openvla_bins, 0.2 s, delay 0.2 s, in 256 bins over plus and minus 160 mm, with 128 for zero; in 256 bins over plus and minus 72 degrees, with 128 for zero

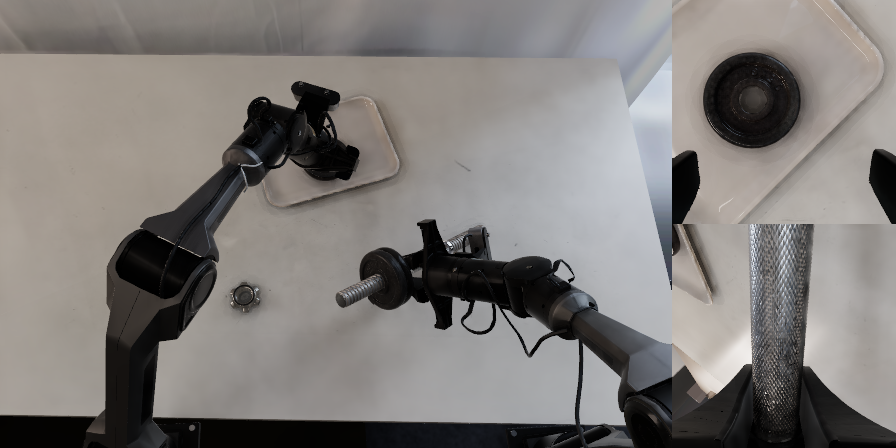R 101 73 860, -66 -2 75, 19 96 19, 24. L -24 -116 948, 25 8 97, 90 35 -26, 100. Camera 930, -1 -41 -91

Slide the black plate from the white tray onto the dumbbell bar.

128 128 128 128 128 128 0 128 128 128 128 128 128 255
